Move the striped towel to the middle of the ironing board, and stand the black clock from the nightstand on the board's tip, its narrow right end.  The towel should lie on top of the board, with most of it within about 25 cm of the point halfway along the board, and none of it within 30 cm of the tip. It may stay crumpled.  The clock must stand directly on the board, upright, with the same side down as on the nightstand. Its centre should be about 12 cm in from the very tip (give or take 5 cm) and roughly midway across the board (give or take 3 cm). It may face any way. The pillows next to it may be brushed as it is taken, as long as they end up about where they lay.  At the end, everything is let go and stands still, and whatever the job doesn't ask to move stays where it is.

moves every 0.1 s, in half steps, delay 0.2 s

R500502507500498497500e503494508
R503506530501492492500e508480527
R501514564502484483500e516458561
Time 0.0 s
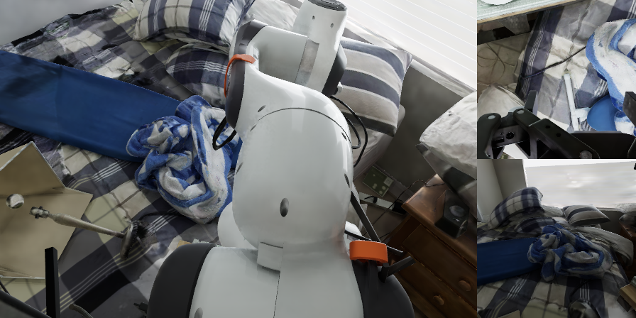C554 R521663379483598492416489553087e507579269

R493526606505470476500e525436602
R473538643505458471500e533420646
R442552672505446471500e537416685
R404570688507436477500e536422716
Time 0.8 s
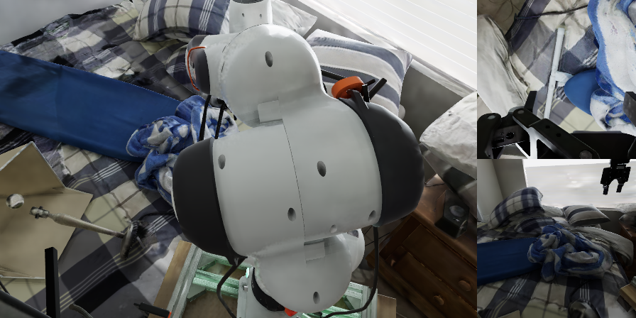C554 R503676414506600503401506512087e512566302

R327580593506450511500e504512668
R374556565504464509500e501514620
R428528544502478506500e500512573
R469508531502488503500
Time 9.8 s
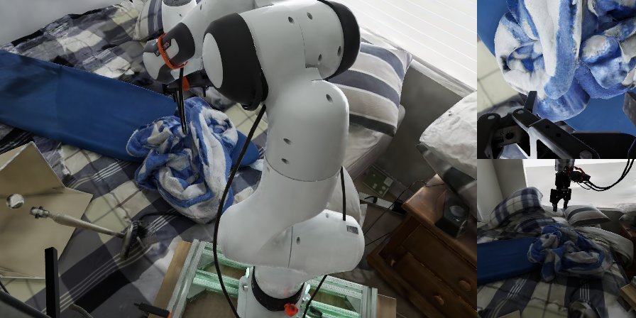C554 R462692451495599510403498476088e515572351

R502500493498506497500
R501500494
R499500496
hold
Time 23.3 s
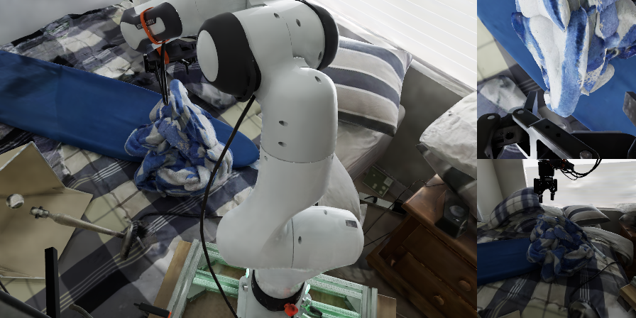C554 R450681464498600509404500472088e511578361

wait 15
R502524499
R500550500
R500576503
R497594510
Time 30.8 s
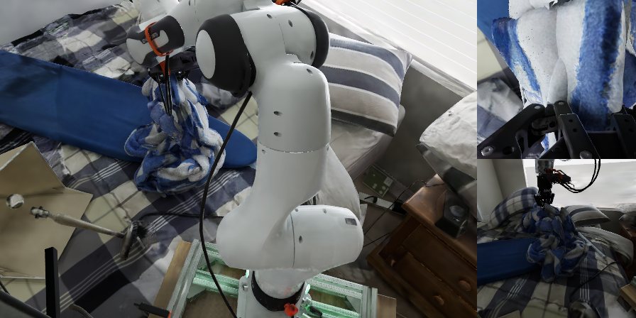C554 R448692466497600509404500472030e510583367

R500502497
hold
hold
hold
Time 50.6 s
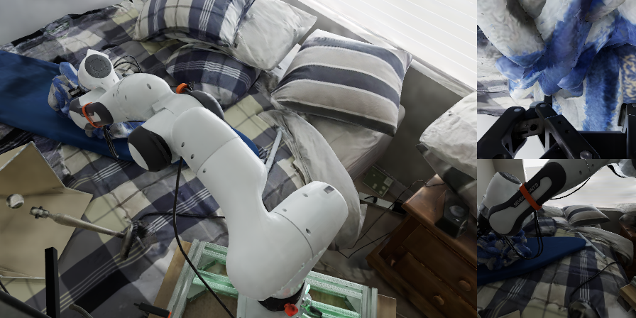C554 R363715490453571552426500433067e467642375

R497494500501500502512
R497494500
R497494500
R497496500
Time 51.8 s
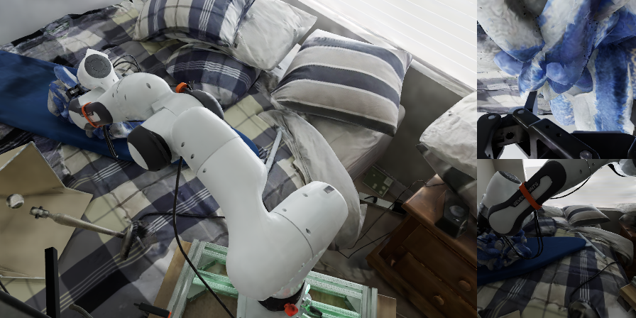C554 R363714490453571553426500433087e467637375

R574384419481504485500
R583382404478504481500
R591390396474506479500
R593396391474506479500
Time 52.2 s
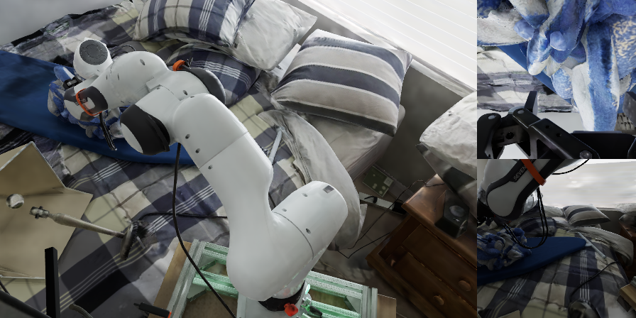C554 R369698484456575550425500434087e470618371

R591400391476504478500
R566434415481502485500
R542466440487502490500
R522496463492502493500
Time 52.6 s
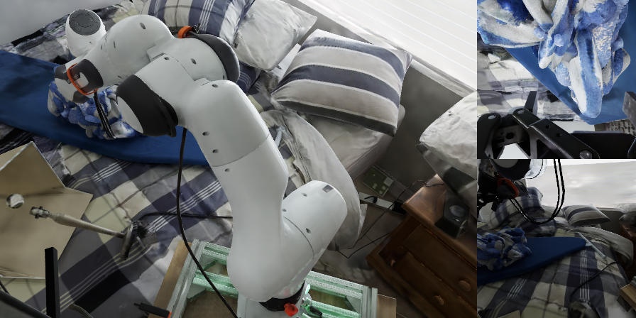C554 R381681472464582543424500436087e477597363

R507512480494500495500
R497514490496500495500
R492506493
R490500497
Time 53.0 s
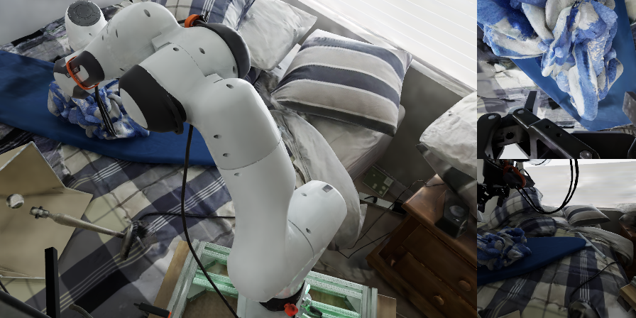C554 R385681468466584541423500436087e480591359

R491498502
R494496505
R496496508
R496496508
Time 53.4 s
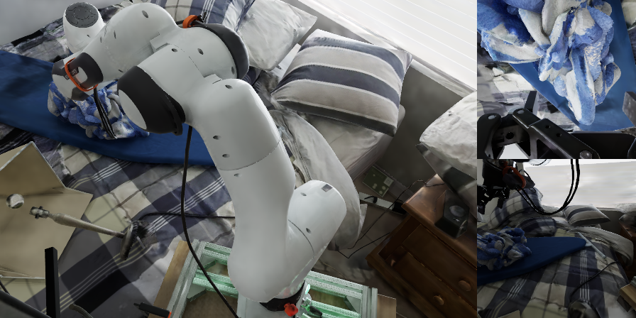C554 R384681467466585540423500436087e479591359

R496500508
R496502505
R498504504
R498506504
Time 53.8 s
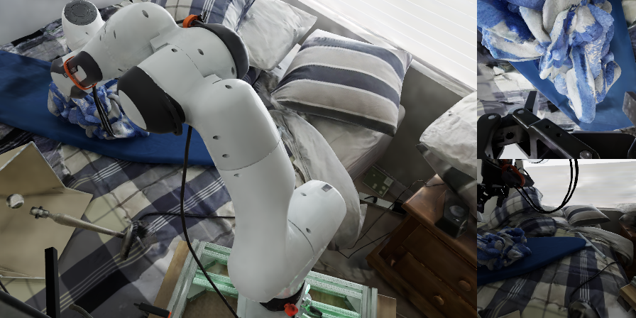C554 R384680467467585540423500436087e479591359

R498506504
R498504504
hold
hold
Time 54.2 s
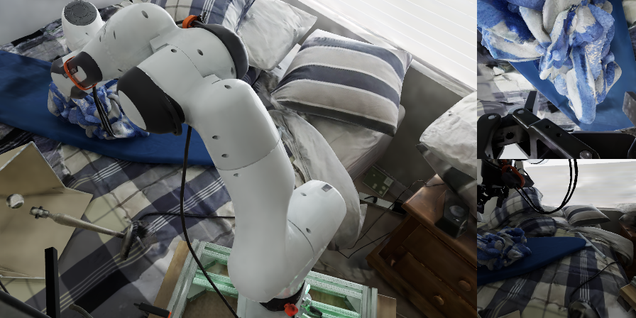C554 R383681467467585540423500436087e479591359

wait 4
R507500502e504498502
R525504513499502498500e508498504
R556508530e517494510
R592516548496504495500e526492515
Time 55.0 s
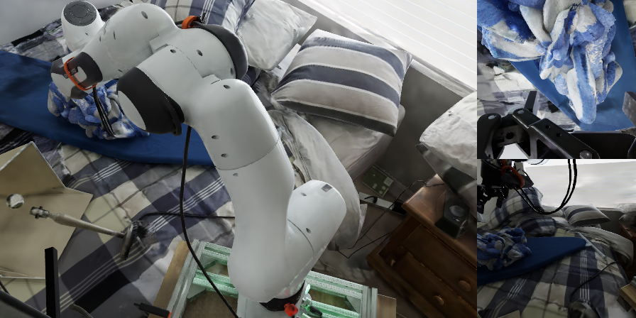C554 R384681468467585541423501436087e479592360

R632524561494506492500e540488520
R666532567491506492500e550484523
R699536567490506490500e561480521
R730538562488506491500e570474520
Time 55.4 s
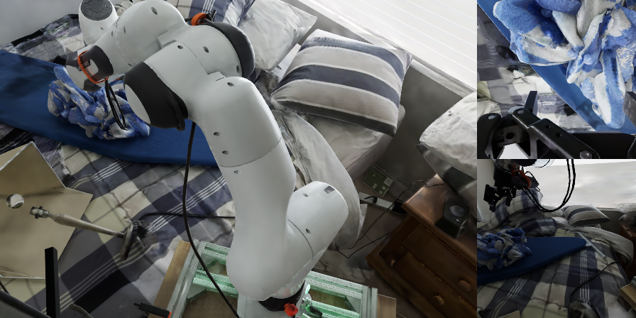C554 R400684479472586542420503440087e483592363

R757538551486508491500e579468515
R781538536484508492500e590462510
R799536514482508493500e597458502
R708520490486504498500e572462493
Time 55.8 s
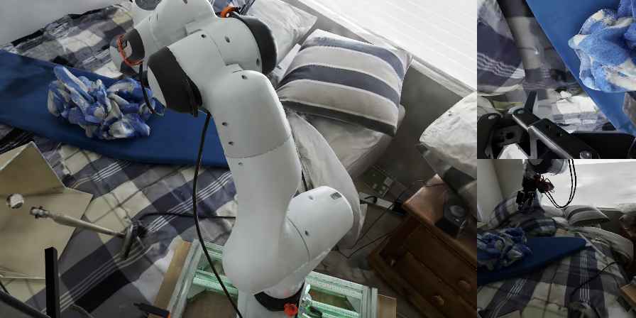C554 R439691494481590540416506446087e493591368

R716520474486506498500e575460486
R735524455486506501500e578460481
R786534436484508502500e595456476
R718522440488506504500e575462476
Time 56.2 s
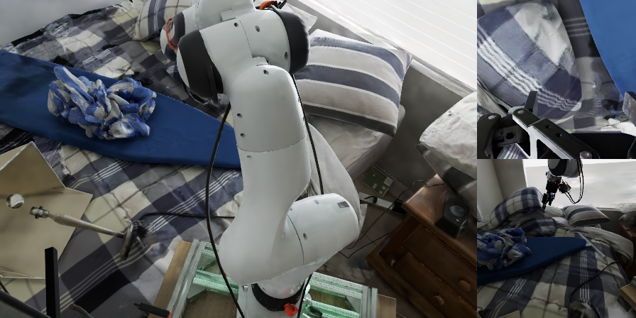C554 R478697498486592536413506450087e505588371

R729522422488508504500e580462470
R734522398490508507500e581460461
R767528365490510510500e589458452
R697516386492506509500e569462455
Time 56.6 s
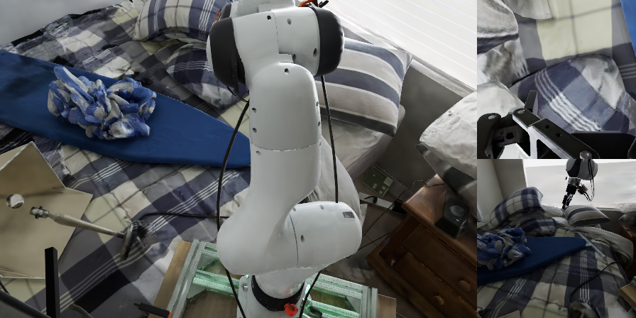C554 R520703492489594531410504456087e518586370

R697514366494508509500e571462448
R690514346497510512500e568460441
R709520312500512513500e575460430
R648512348501508512500e554464439
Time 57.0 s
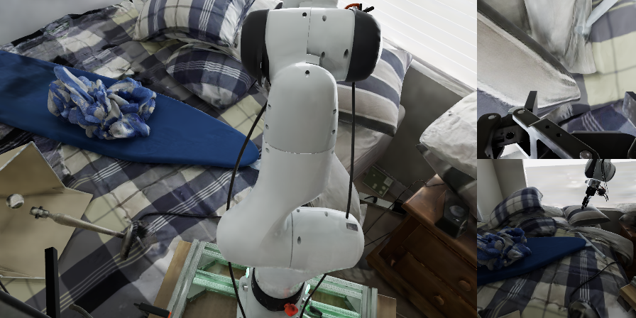C554 R558708476490595528407501463087e530583367

R640510334504508512500e552464433
R627508321507510512500e547464427
R634512290510514513500e548462418
R635512267511516512500e548462408
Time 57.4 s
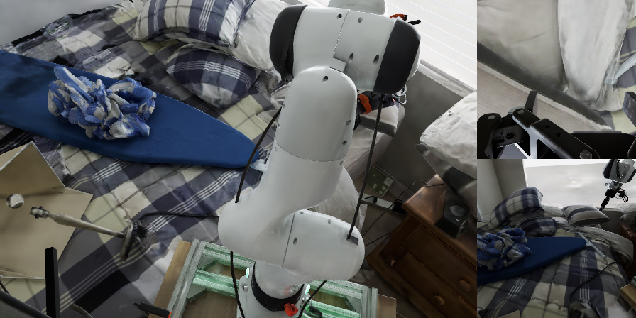C554 R589713452488595528405497470087e541580360

R617508261514518509500e542462403
R589504270518518507500e532462403
R558500282519516505500e519464405
R536498299520516503500e508466408
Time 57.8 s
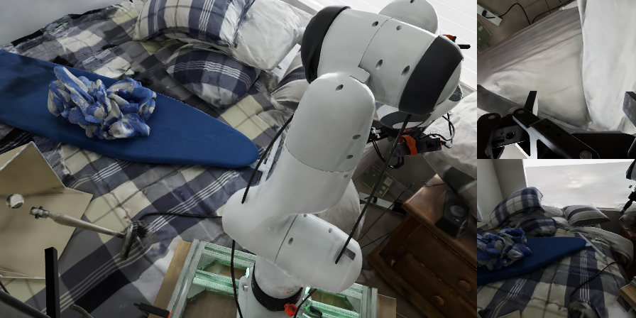C554 R614718416488594533402494481087e550577350

R518496315520516500500e500468414
R504494334520516497500e494470419
R494492349519514495500e488472424
R485490368518514494500e484474432
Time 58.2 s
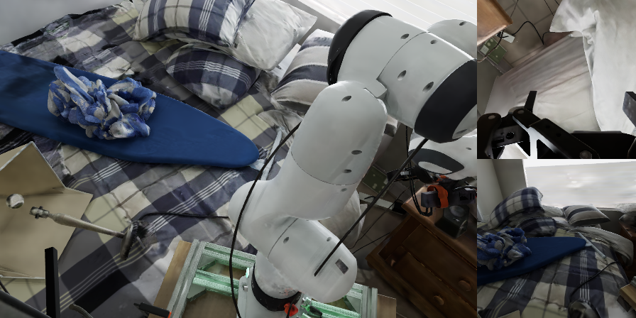C554 R624720385491591540401495491087e555575339

R480488387515512494500e478476439
R477488407514510492500e477478447
R476486428512508493500e476480455
R474486449512508493500e475482464
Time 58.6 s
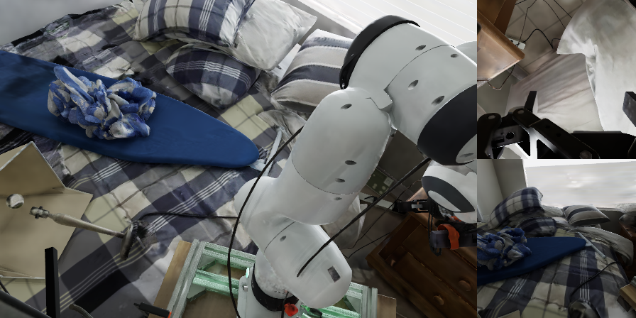C554 R625722365496589545400497498087e556573332

R474486469511504494500e475484471
R476484485509502496500e477486480
R478484497508500497500
R478484501506500495500
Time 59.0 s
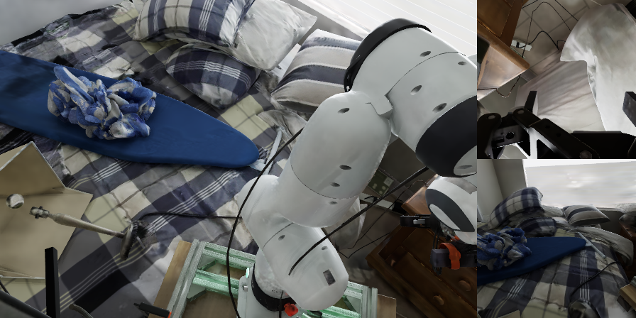C554 R624722358499588547400498501087e556572328

R480486503506500495500
R478486501505500496500
R480486500505500496500
R483486500
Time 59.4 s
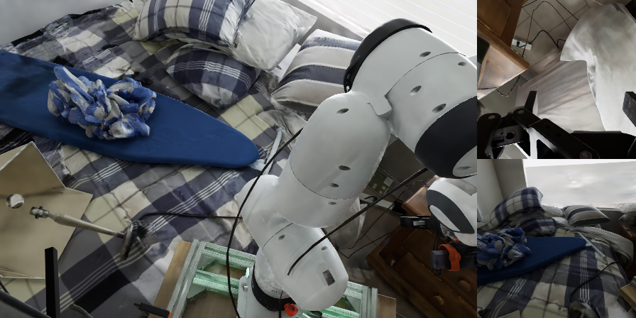C554 R624722358499588548400499501087e555572328

R488490501
R493494500
hold
hold
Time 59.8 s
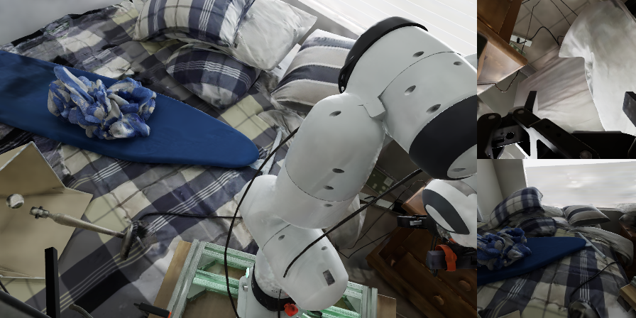C554 R622720358501587550400500501087e553570327

R504504499
R504504499
R504504499
R504504499
R504504499
R504504499
R504504499
R504504499
R504504499
R504504499
R504504499
R503504500
hold
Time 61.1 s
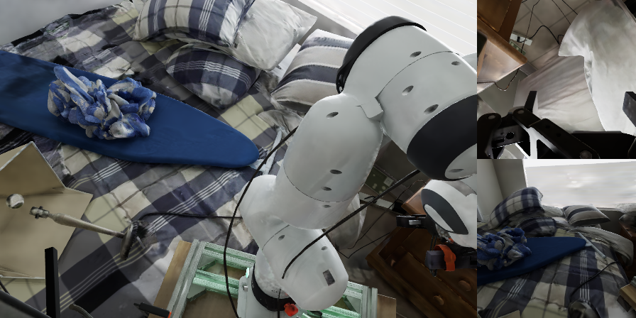C554 R622720358501587550400500501087e552570327

hold
hold
hold
hold
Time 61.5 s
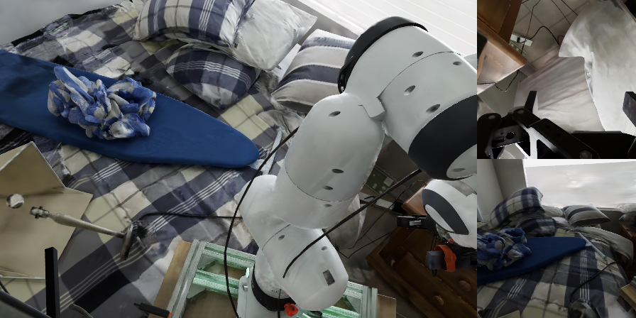C554 R622720358501587550400500501087e554571327

R513504500501504502500e508504504
R545516503500514503500e533518517
R591538504499526506500e567542539
R638568506498538507500e602572565
R672598502495546506500e628604589
R688626503492548506500e635634606
R686640504490546503500e629654613
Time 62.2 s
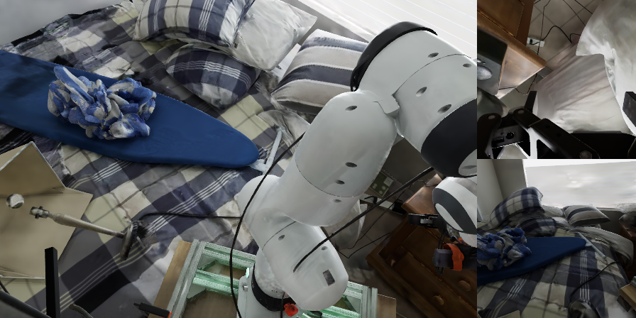C554 R638724359508586550402499517087e563578332

R672640508488538501500e608660609
R644622508490530500500e581646594
R608588506492520499500e552614571
R569550505493512498500e526572548
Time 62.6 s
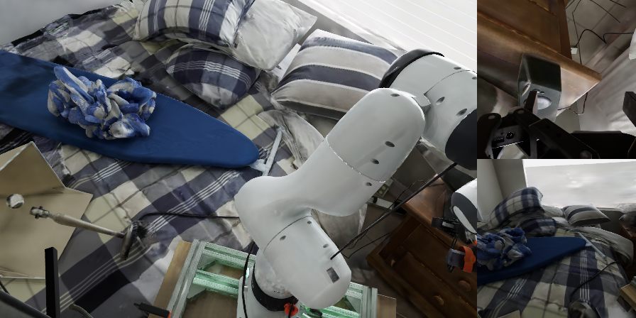C554 R661743359516588544408498538087e578594344

R541518504496506498500
R525498503
R517488502
R511488502
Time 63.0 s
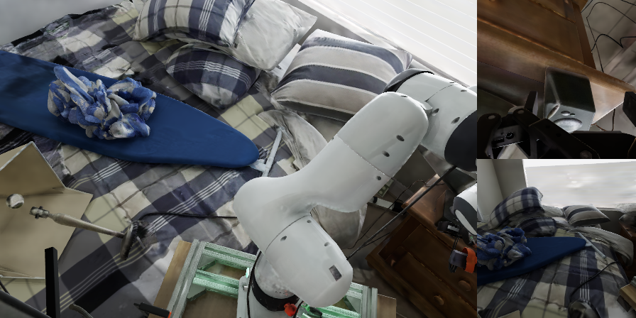C554 R668751360518589541409499542087e583605350

R508490501
R504492502
R501496504
hold
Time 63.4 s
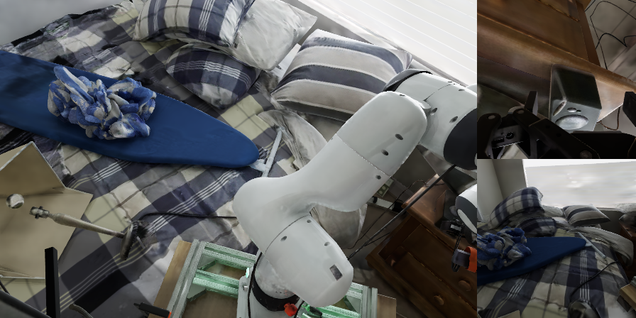C554 R670749360519589540410500543087e583605350

hold
hold
R499502496
hold
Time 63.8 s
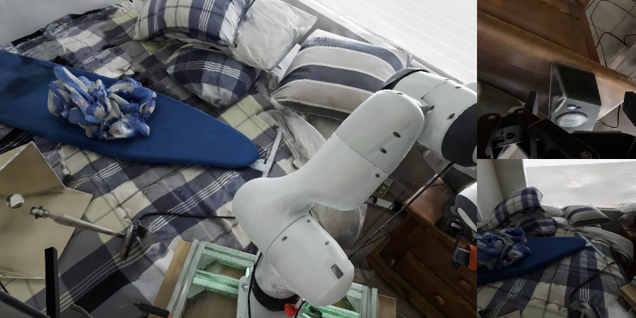C554 R670749360519589540410500543087e583605351

hold
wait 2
R503526510
R507556520
R512582529
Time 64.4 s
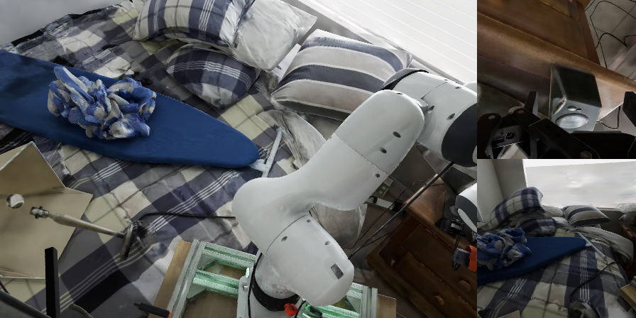C554 R670749360519589540410500543087e583607352

R511572524
R519558531
R528542537
R533526547
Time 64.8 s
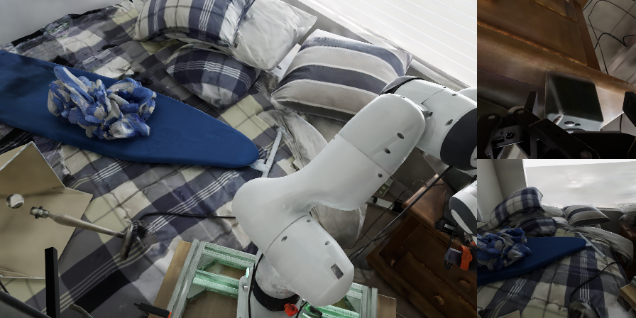C554 R670759364518590541410498543087e585613354

R534518555
R526514538
R524512535
R521512531495504496500
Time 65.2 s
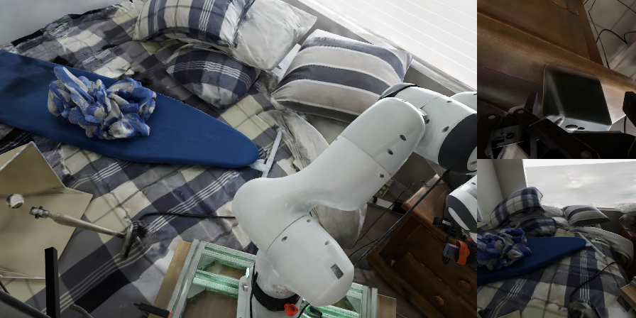C554 R673762371518589543409498542087e586618356

R522512529495504496500
R517510522495502496500
R516510518493502498500
R515508514494502499500
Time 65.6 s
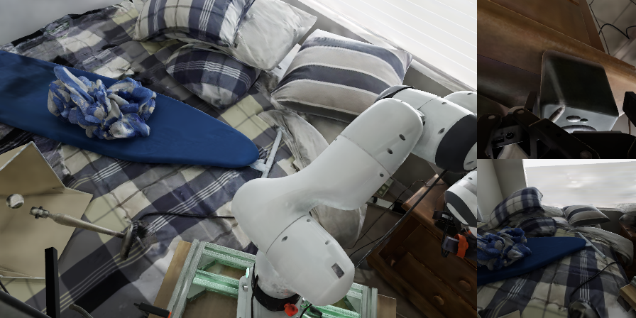C554 R675762376518588543409498542087e586620357

R515508514494502499500
R515508514493502498500
R514508515493500498500
R512508516493500498500
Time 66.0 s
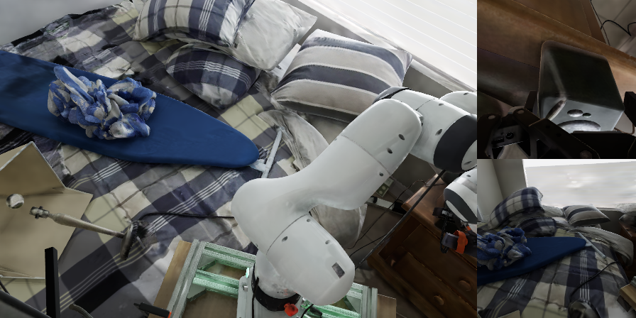C554 R677763378519588543410498543087e586622358

R510508510492500499500
R508508504492500499500
R506506498492500499500
R506506495493500498500
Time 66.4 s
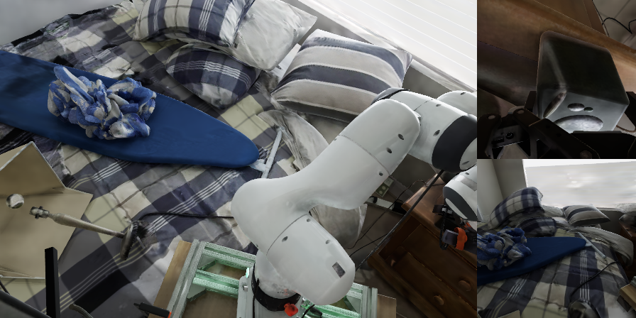C554 R677763381519588543410498543087e586623359

R506504495493500498500
R506504495493500498500
R503504498
hold
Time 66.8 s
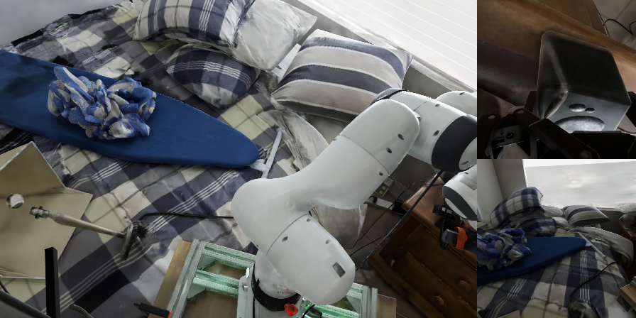C554 R678764380519589542410499543087e586623359

hold
hold
hold
hold
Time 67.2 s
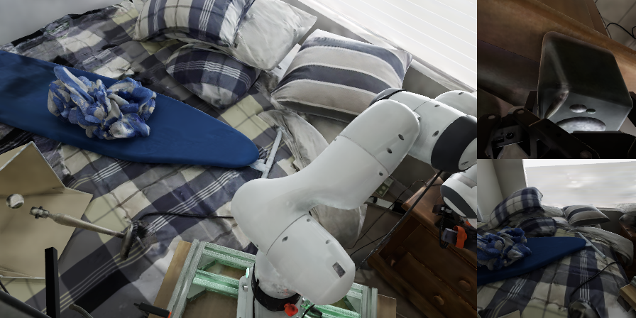C554 R678764381520589540410501543087e586623359

hold
hold
hold
hold
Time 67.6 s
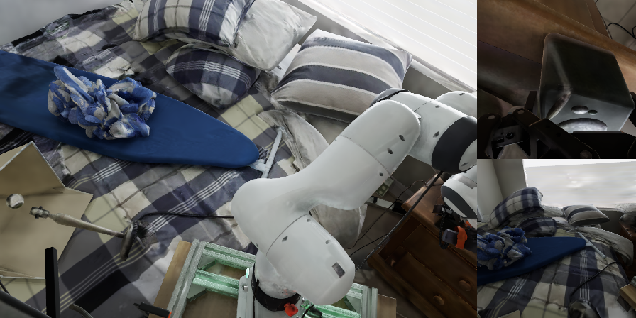C554 R678764380520589540410500543087e586624359

hold
R500498500500500500460
R500498500500500500460
R500498500500500500460
R500498500500500500460
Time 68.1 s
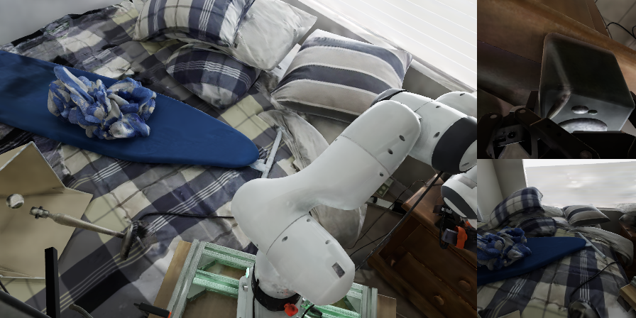C554 R678764380520589540410500543078e587624359

R500498500500500500460
R500498500500500500460
hold
hold
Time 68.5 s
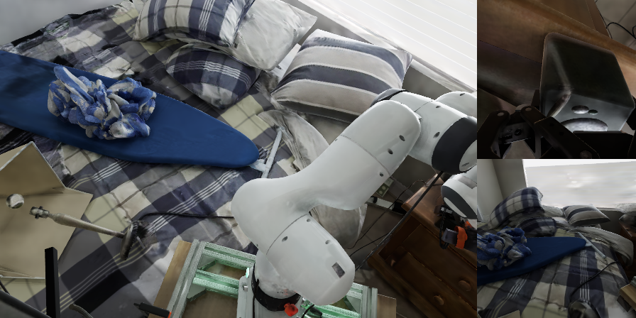C554 R678764380520589540410500543078e586622358

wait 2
R475480481
R450460460
R429426456500490500490
R417392460502482499490
R418354482504470499490
R436370498506476501490
R432358514507470502490
